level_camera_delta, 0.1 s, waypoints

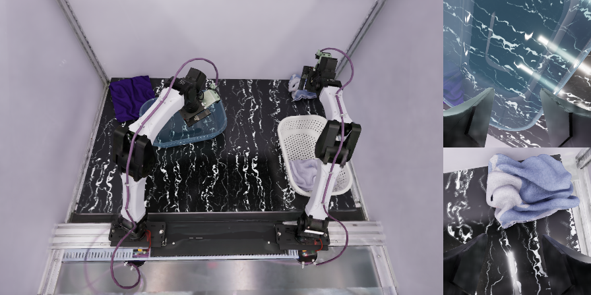R 430 819 768, 12 60 79, 99 0 -15, 69. L -105 806 568, 10 94 33, 53 23 -81, 60. Camera 958, 3 88 47, 100 -4 0

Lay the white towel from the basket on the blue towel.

R500462443488501503501 L497515463490515515500
